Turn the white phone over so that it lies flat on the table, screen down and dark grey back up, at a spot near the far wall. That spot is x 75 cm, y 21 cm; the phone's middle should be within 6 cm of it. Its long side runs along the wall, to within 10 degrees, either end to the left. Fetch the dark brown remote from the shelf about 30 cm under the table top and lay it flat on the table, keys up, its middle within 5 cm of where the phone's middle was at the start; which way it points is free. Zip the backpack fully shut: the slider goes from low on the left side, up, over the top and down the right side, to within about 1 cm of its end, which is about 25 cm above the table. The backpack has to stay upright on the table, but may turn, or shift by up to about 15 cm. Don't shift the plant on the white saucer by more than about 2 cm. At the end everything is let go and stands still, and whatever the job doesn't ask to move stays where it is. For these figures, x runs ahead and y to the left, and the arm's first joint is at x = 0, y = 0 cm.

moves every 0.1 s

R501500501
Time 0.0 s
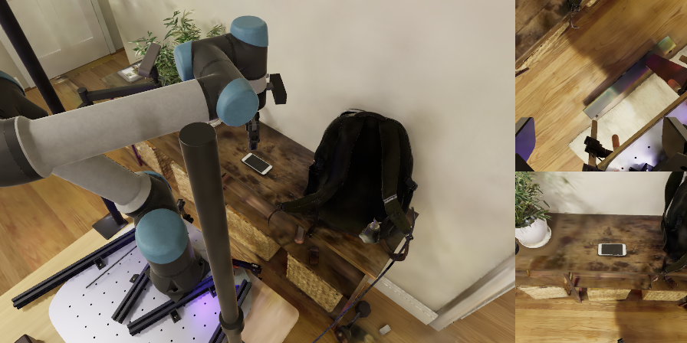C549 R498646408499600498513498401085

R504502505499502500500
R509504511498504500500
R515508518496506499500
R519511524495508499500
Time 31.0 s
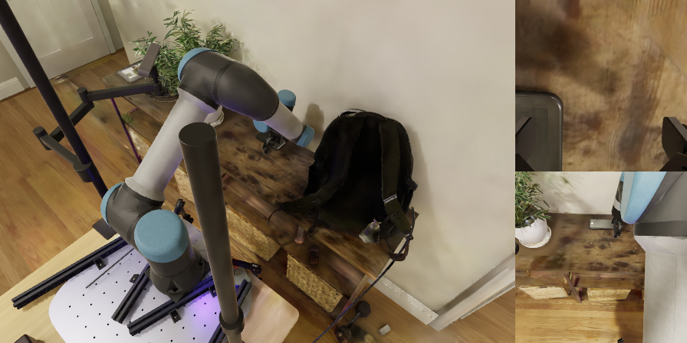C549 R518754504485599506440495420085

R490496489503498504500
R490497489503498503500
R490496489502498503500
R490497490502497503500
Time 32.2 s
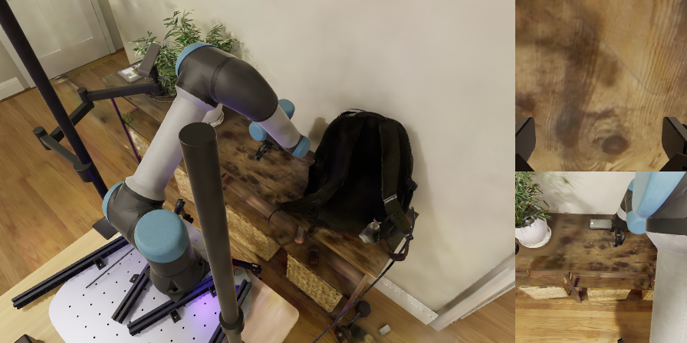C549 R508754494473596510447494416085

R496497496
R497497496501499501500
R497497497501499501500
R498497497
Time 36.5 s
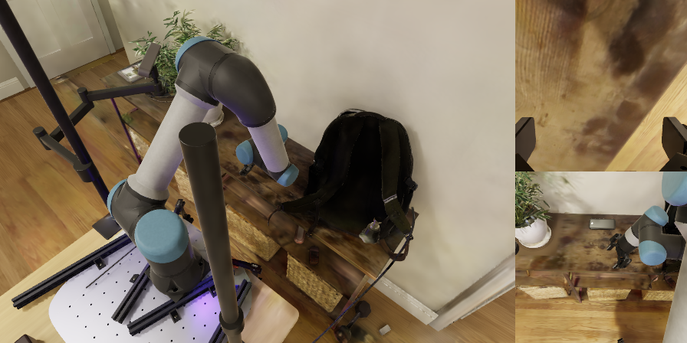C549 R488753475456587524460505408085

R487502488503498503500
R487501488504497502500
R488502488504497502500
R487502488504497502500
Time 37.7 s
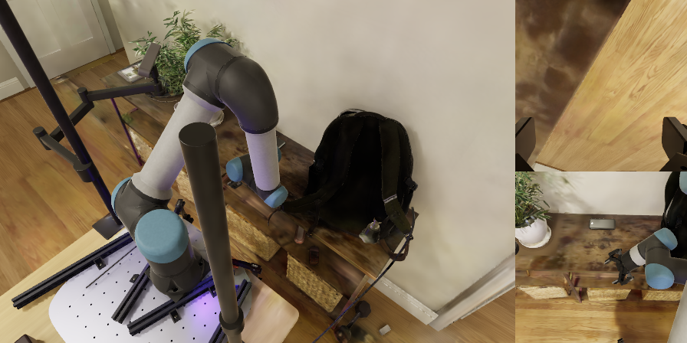C549 R475755464448579532469518407085

R485506487503497503500
R485506487503498503500
R485506488503497503500
R485506488504497503500
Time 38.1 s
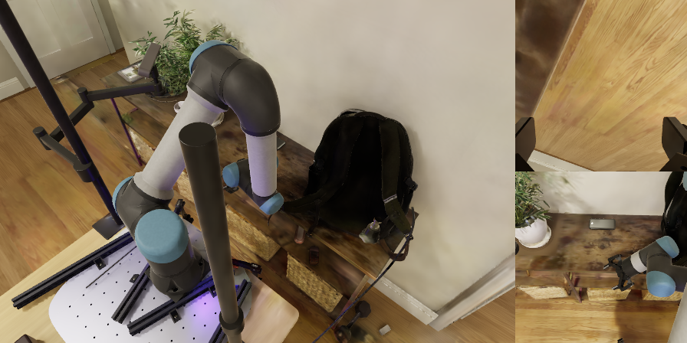C549 R471755460445576534471521407085

R485507488504497503500
R485508488503498503500
R485509488503497504500
R485509488503497504500
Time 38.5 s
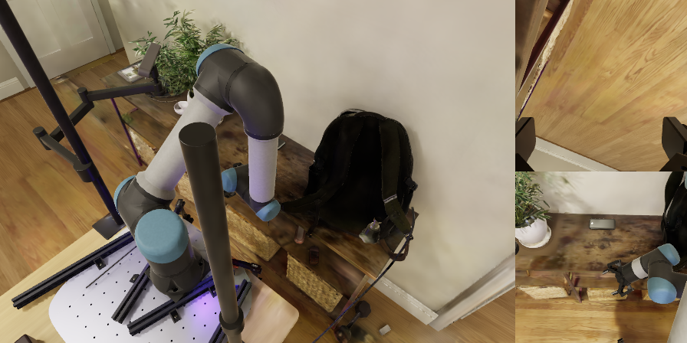C549 R466758456441572536474525407085

R484509488503497504500
R484509489503497504500
R485509489503497504500
R485508489503497504500
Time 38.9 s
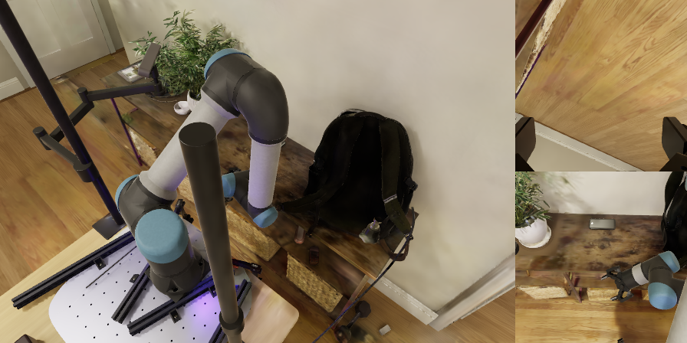C549 R462760453436568537477529407085

R486509489503497504500
R486510489504497504500
R486512489504497504500
R485511489504497504500
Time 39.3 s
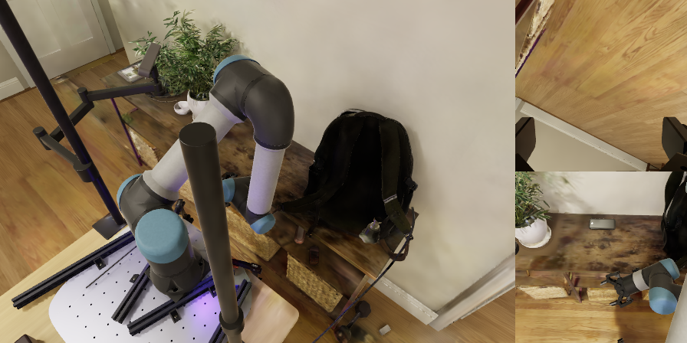C549 R458763450433563538479533408085

R486511489503497505500
R486511489504497505500
R486512489504497505500
R489509493503498503500
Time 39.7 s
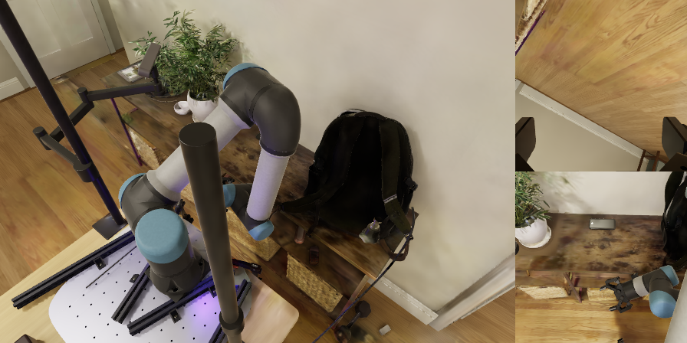C549 R454766447428558539481537409085

R491509493502498503500
R492511493503498504500
R491515491505497505500
R491515491505497505500
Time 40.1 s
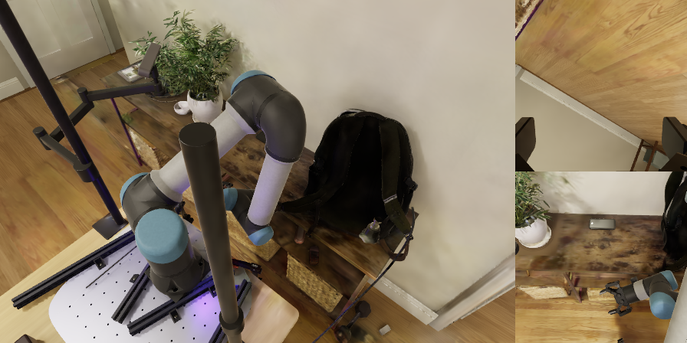C549 R452770445425553539482541411085

R491515491505497504500
R491515491505497504500
R492511493504498503500
R495512494504498503500
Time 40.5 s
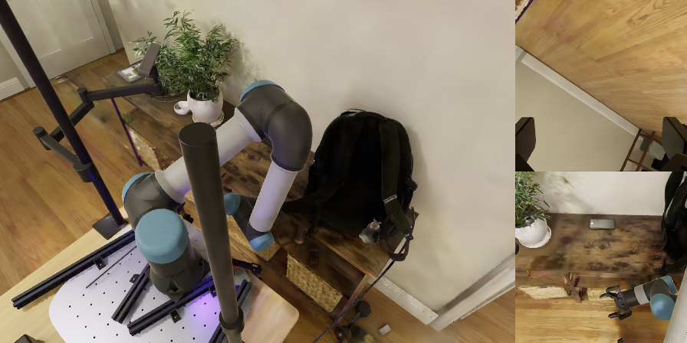C549 R450774442422548540483546413085

R498513495505498503500
R499517494507498503500
R499516494507498503500
R498517493507498503500
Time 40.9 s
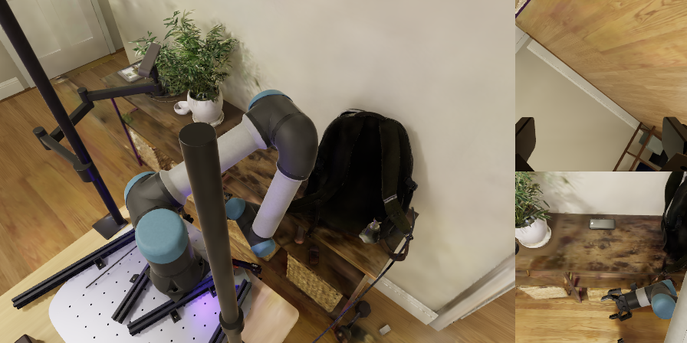C549 R450779441419542542484553417085

R499516493506498504500
R501516494506499503500
R504515495506499502500
R505515495507499501500
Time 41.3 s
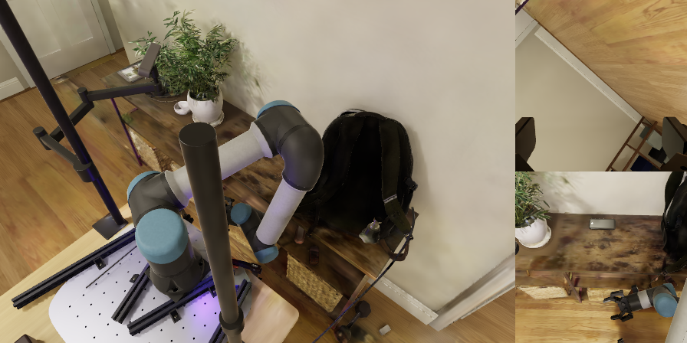C549 R451784439418537543484559420085

R505515495507499501500
R504515495507499501500
R504515495507499501500
R502511496505499501500
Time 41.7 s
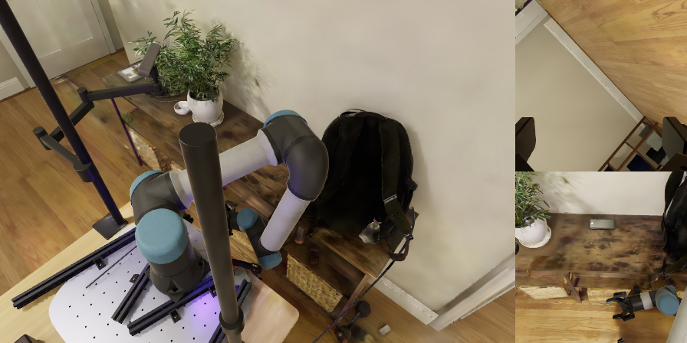C549 R454789438417532546485567427085

R503511496505499501500
R505511496505499501500
R508513495507499500500
R508513496506500500500
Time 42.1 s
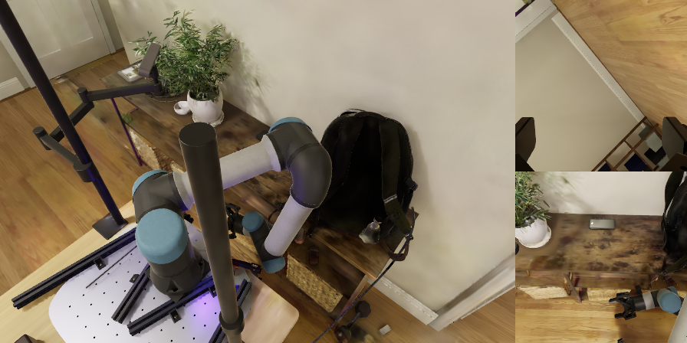C549 R458793437417529548486572432085

R507513496507500500500
R507513496506500500500
R504510496505499500500
R505510496505500499500
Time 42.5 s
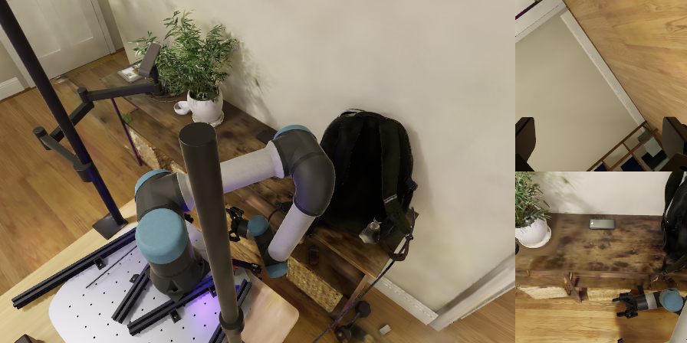C549 R461796437417526549487577437085

R506510496506500499500
R509512496506501498500
R509512496506500499500
R509512496506500499500
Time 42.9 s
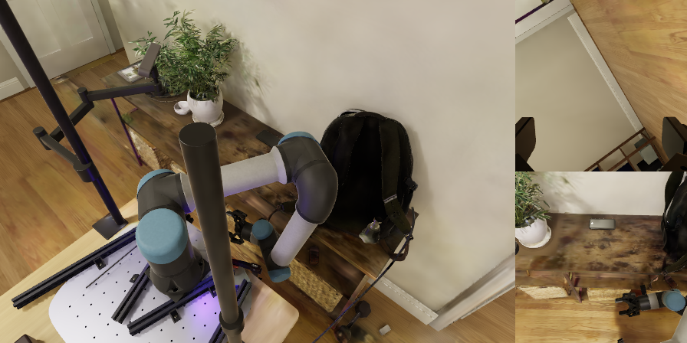C549 R466800436418524552489582444085

R509512496507500499500
R505509496505500499500
R505509496505500498500
R506509496504500497500
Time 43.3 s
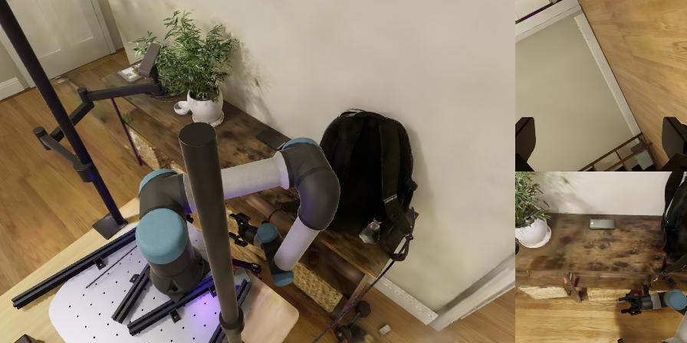C549 R470803435419523554491587451085

R509510496506501497500
R510510497506501497500
R510511497506501497500
R509511497505501497500
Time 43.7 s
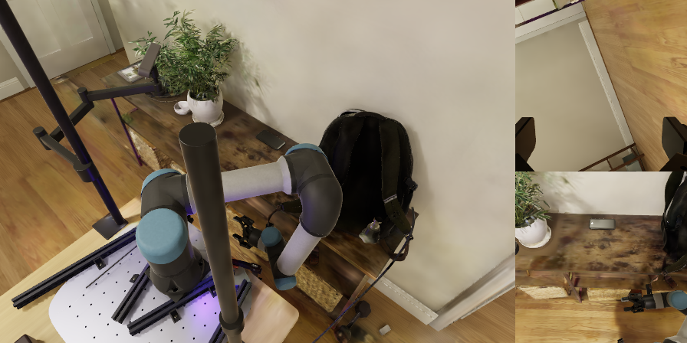C549 R475807434421523557495590457085

R504508497504501498500
R505507497504501498500
R507508497504501497500
R510510496505501495500
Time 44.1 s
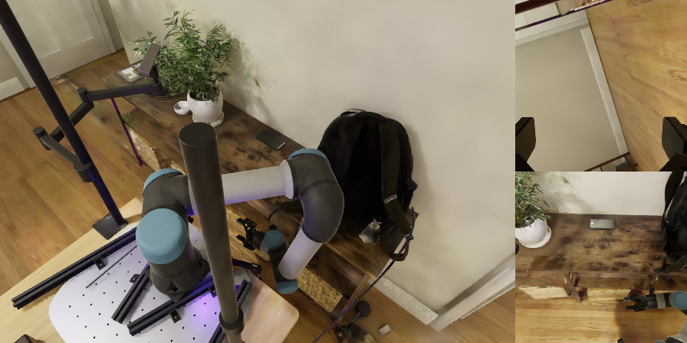C549 R479809433423523559499593463085

R510510497505501495500
R510510497505501495500
R509509497505501496500
R508509497504501495500
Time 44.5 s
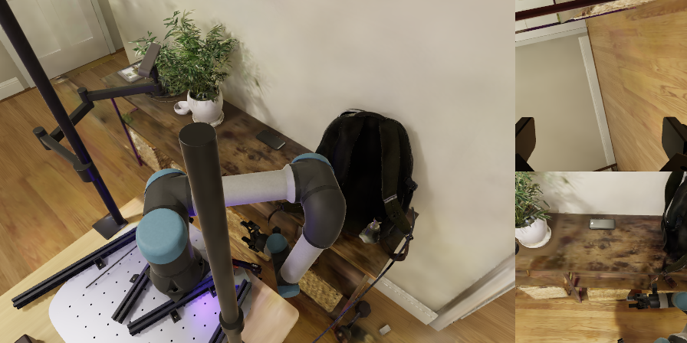C549 R484812432425525562505595469085

R509509497504501495500
R510509497504502494500
R511509497505502494500
R511509498505502494500
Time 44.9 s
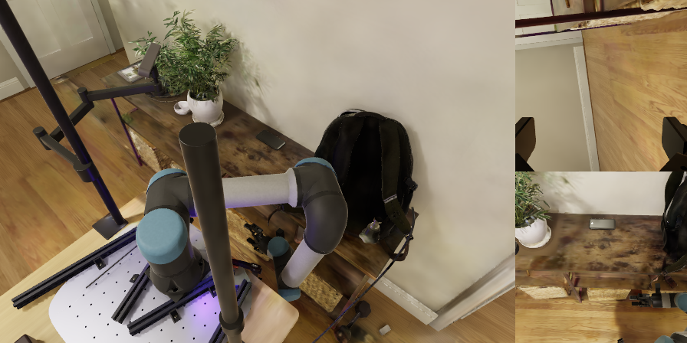C549 R489815432429527565513596474085

R507508498503501495500
R507507498503501495500
R508507497503501494500
R511508497504501493500
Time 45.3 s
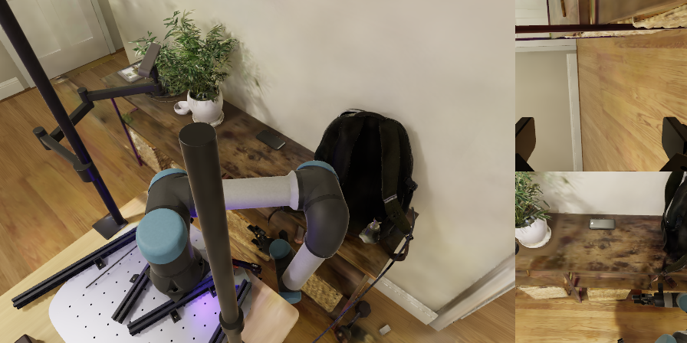C549 R493816431432530567519596477085

R511508497503502493500
R511508498503502493500
R506506499502501496500
R506506498502501495500
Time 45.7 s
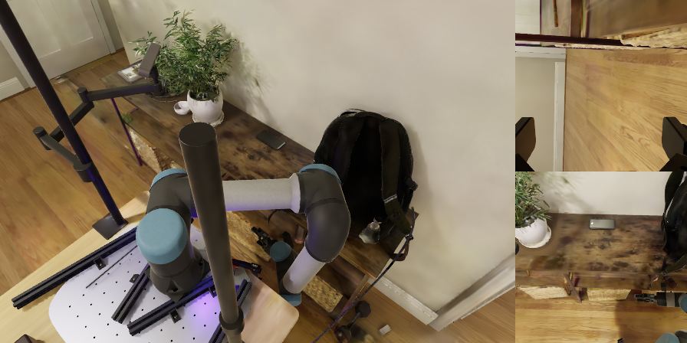C549 R498819431436533569528594481085

R508506498502501494500
R511507497503502492500
R510507498503501493500
R511507497503501493500
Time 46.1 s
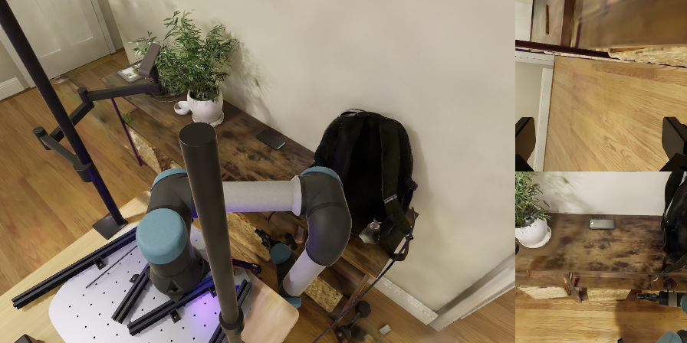C549 R503820430441537572536592483085

R506505498502501495500
R506505498501501495500
R507505498501501494500
R511506497502501493500
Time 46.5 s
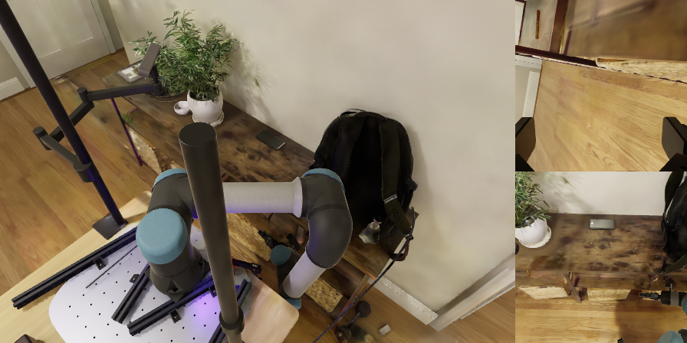C549 R508822429445540573544589485085

R512505497502501492500
R511505497502501492500
R506504498501501495500
R506503498501501495500
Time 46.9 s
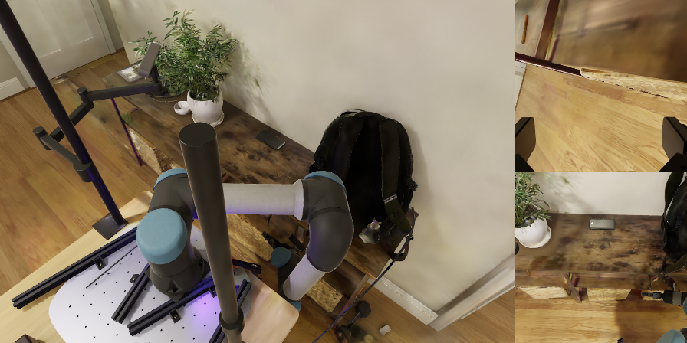C549 R513823428450544575553584486085

R508503498501501495500
R511504497501501492500
R512504496502500492500
R512504496502500492500
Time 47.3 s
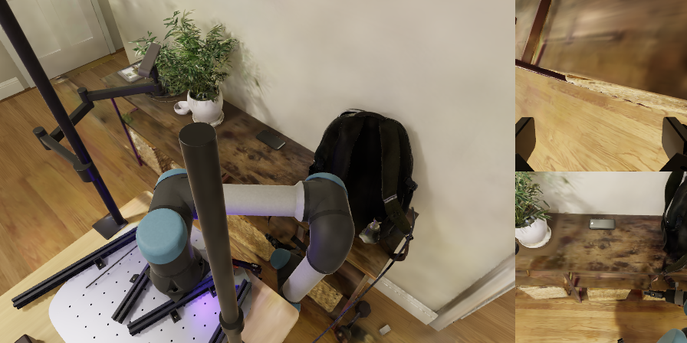C549 R518824427455547576561578487085

R507503497501500495500
R507503498500501495500
R509503497500501494500
R513504496501500492500
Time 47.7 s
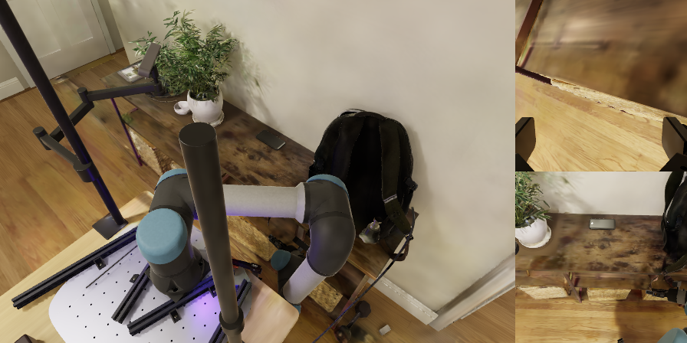C549 R523824426460550577567573487085

R512504496501500492500
R512504496501500492500
R507503497500501495500
R506503496500500495500
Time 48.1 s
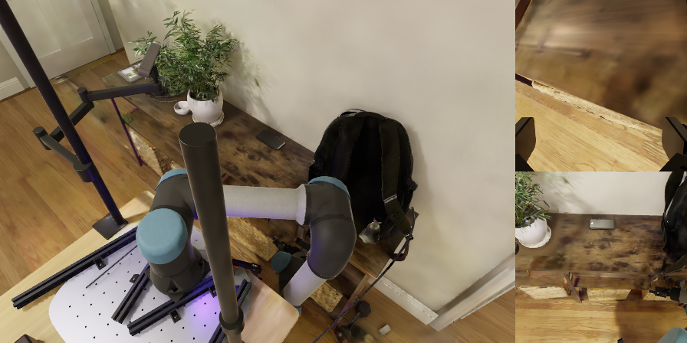C549 R529825425465553577574566488085

R507503496500500494500
R511504495500500492500
R513504495500500492500
R512504495500500492500
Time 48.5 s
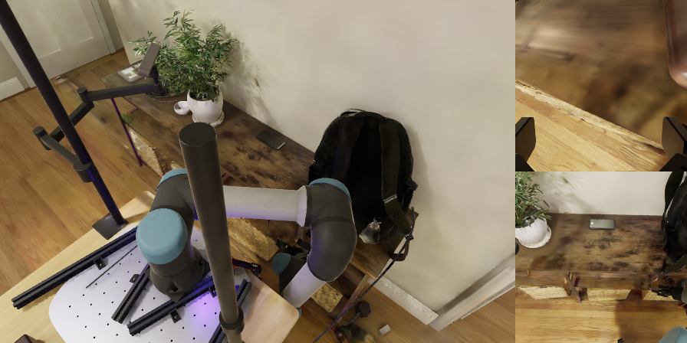C549 R534825423471557577581558488085

R507503497500500494500
R507503496500500494500
R507503496500499494500
R510504494500499493500
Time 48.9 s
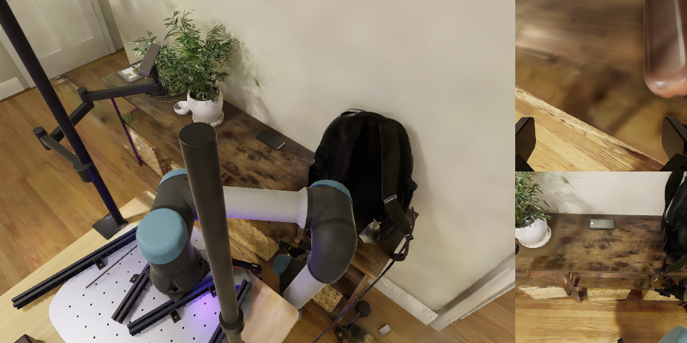C549 R539825421476559577586550488085

R510504495499499493500
R512504494499500492500
R508504496499500494500
R508503496500500494500
